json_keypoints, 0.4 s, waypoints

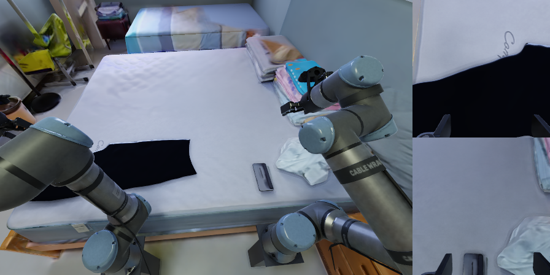R 375 -405 427, 50 1 -86, 1 -100 -1, 87. L 448 737 330, 21 -8 -97, 8 -99 10, 87. Camera -130 -20 914, 64 -4 -76, -8 -100 -2
{"right": {"points": [314.4, -405.7, 530.3, 374.7, -351.3, 427.1, 375.2, -458.4, 426.5]}, "left": {"points": [423.2, 746.3, 447.2, 452.4, 683.6, 335.4, 444.3, 790.2, 325.1]}}

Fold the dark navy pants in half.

{"left": {"points": [410.7, 926.2, 311.2, 427.8, 852.8, 203.5, 416.4, 957.7, 183.7]}}
